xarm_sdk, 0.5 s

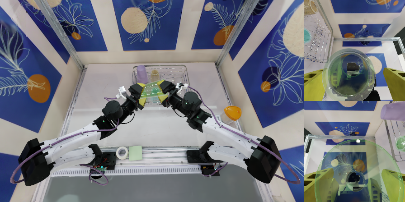R 283 -46 299, 71 70 -3, -1 -3 -100, 79. L 260 28 309, 75 -66 3, -2 2 100, 93. Camera -118 -7 854, 51 0 -86, -2 -100 -1
right.set_servo_cartesian([283.1, -45.8, 298.9, -91.6, -0.6, -45.2])
right.set_gripper_position(720)
left.set_servo_cartesian([260.3, 28.3, 308.8, 88.4, 0.4, 49.0])
left.set_gripper_position(849)

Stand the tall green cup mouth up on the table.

right.set_servo_cartesian([277.7, -71.3, 286.6, -91.6, -8.6, -41.1])
right.set_gripper_position(343)
left.set_servo_cartesian([241.2, 81.9, 297.5, 91.8, -3.4, 48.1])
left.set_gripper_position(848)
